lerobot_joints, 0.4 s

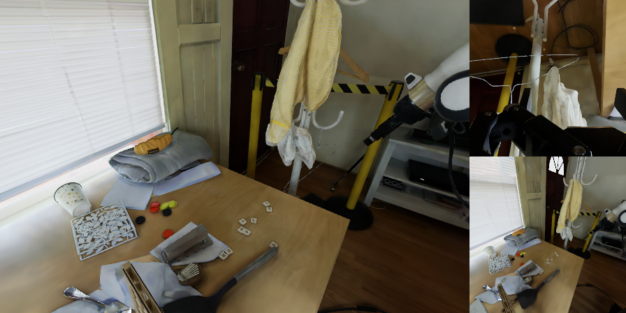R joints 6 -12 -10 -150 10 168 -22, 542 -36 269, 49 4 -87, -15 99 -4, 88. Camera 204 722 616, 70 -48 -52, -55 -84 4
{"j1.pos": 5.8, "j2.pos": -12.1, "j3.pos": -9.8, "j4.pos": -149.8, "j5.pos": 10.0, "j6.pos": 168.0, "j7.pos": -21.8, "grip.pos": 100}

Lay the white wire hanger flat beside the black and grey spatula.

{"j1.pos": 21.2, "j2.pos": -2.0, "j3.pos": -23.2, "j4.pos": -142.5, "j5.pos": 46.0, "j6.pos": 174.0, "j7.pos": -56.5, "grip.pos": 100}
